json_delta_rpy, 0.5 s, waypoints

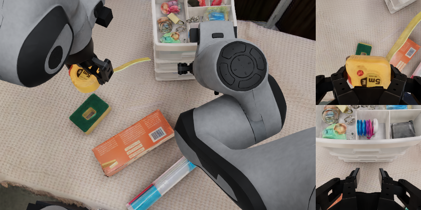R 476 -49 193, 43 12 -89, 27 -96 0, 36. L 373 202 262, 1 1 -100, -22 -98 -1, 70. Camera 131 -15 843, 33 7 -94, 22 -98 0

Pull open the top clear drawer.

{"right": {"position": {"x": 1.4, "y": 3.0, "z": -1.8}, "rotation": {"roll": 0.2, "pitch": 0.0, "yaw": 1.2}}, "left": {"position": {"x": -11.5, "y": -1.4, "z": 4.5}, "rotation": {"roll": -0.7, "pitch": 0.2, "yaw": 0.5}, "grip": 0.35}}
